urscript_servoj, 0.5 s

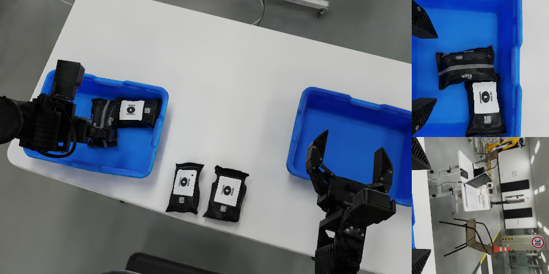R joints 24 -5 6 -111 -9 -1 -8, 452 -213 282, 98 -3 -18, -4 -99 -9, 103. L joints -9 51 -24 -96 91 54 42, 370 335 114, 26 1 -97, 7 -100 0, 84. Camera 152 -1 1013, 29 8 -95, 25 -97 0
servoj([0.4160, -0.0850, 0.0976, -1.9300, -0.1493, -0.0233, -0.1371]) # right
rq_move(0) # right
servoj([-0.1556, 0.8838, -0.4165, -1.6695, 1.5863, 0.9398, 0.7383]) # left
rq_move(48) # left

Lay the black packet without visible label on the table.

servoj([-0.1710, 0.9000, -0.4193, -1.6386, 1.5649, 0.9485, 0.6928]) # left
rq_move(46) # left
